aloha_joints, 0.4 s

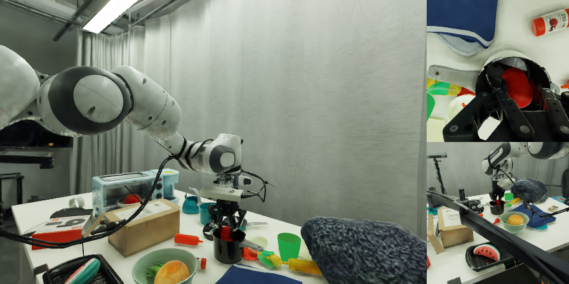R joints 6 48 -2 -71 2 119 -16, 744 60 88, -2 1 -100, -35 94 2, 40. Camera 192 -406 429, 72 69 -3, 69 -72 1
[0.097, 0.839, -0.029, -1.246, 0.032, 2.076, -0.283, 0.45]

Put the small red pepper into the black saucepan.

[0.102, 0.848, -0.034, -1.253, 0.029, 2.107, -0.277, 0.00]
